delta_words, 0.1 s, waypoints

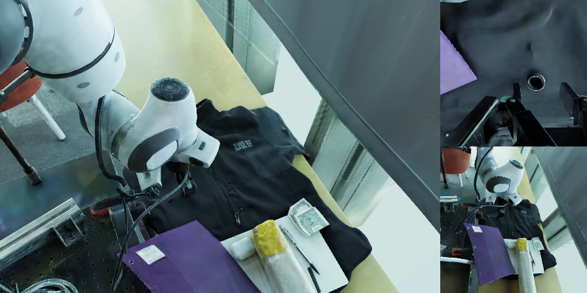R -94 795 459, -2 100 0, -39 -1 92, 49. Camera 862, 0 81 59, 100 0 0

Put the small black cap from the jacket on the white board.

R right 5 down 3 away 2 tipright 1 open 1
